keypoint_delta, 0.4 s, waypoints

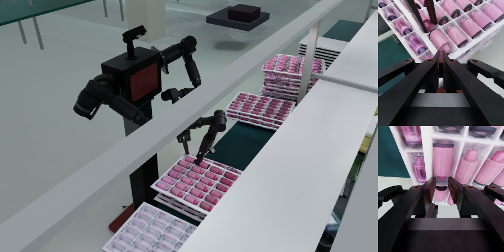R 57 1227 1444, -26 95 15, -48 0 -88, 28. L -12 1227 1523, 22 78 -58, -94 0 -35, 0. Camera 1435, 0 56 83, 100 0 0

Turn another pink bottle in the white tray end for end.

R504470495506500508498500492 L500500500
